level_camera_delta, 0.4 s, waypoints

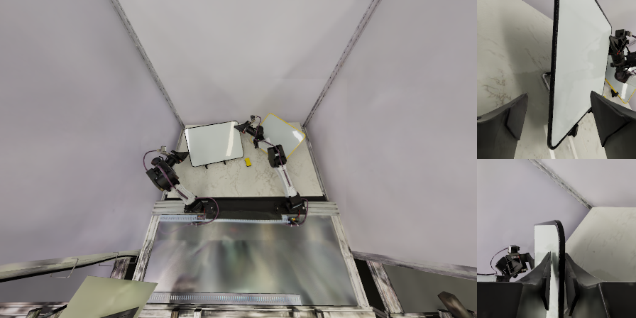R -38 789 757, -83 -27 49, 9 80 59, 15. L -417 826 530, 43 6 90, 66 -71 -26, 83. Camera 949, -2 86 50, 100 2 0

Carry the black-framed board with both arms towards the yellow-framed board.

R500500500500500500494 L496490500505502503501
